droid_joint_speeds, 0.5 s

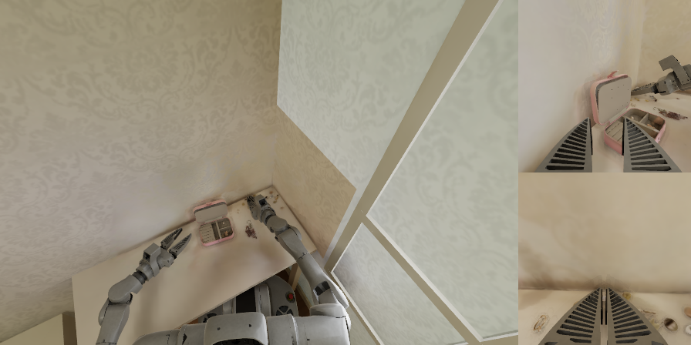R joints -57 -22 -25 -97 27 -37 -3, 700 -52 23, 81 37 -46, 42 -91 1, 5. L joints 110 38 -23 -118 -35 7 -35, 481 254 112, 79 -56 -24, -57 -82 0, 46. Camera -80 -51 1214, 63 -4 -78, -8 -100 -1

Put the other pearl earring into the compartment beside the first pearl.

[-0.24, 0.12, 0.06, -0.55, 0.07, -0.39, -0.43, 0.98, 0.00, 0.00, 0.00, 0.00, 0.00, 0.00, 0.00, 0.60]
